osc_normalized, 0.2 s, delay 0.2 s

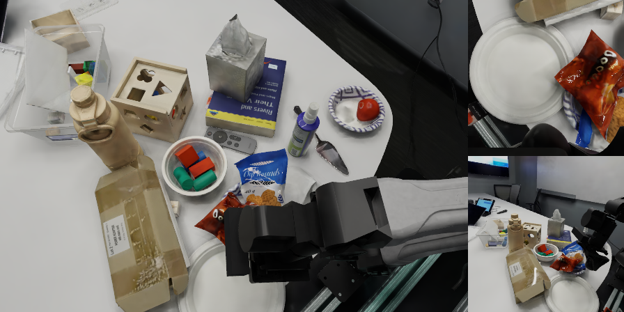R 108 142 125, 17 26 -95, 81 -59 -1, 54. Camera 102 268 701, 34 -29 -89, -64 -77 0

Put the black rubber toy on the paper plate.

[-0.014, 0.157, -0.089, -0.012, 0.000, 0.066, -0.08]
